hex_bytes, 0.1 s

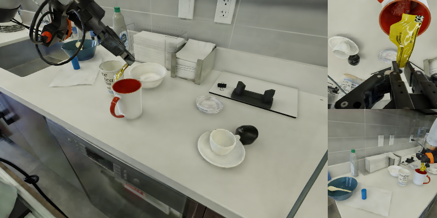R -95 207 472, 63 78 -1, -17 15 97, 16. Camera 398, 0 63 77, 100 0 0

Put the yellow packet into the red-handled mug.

7F17FD8097F7800801FF8
